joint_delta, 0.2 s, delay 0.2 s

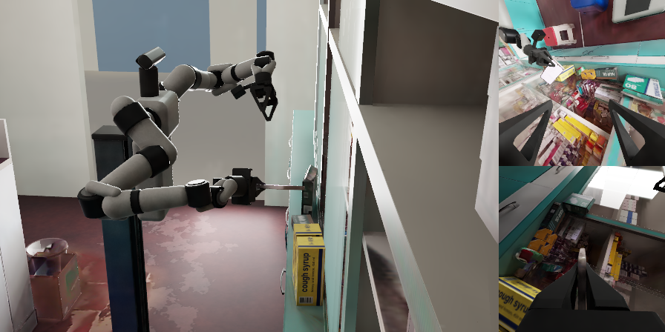R joints 45 68 63 -133 -18 -53 -16, 360 -233 1135, 61 74 -28, 0 36 93, 11. L joints -44 65 -13 -131 7 -49 -76, 354 44 1282, 11 -59 -80, 17 80 -57, 88. Camera 456 -1762 1758, -8 94 -34, 100 9 0

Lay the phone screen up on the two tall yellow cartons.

R488397417489418620551489 L495501494504499496505502
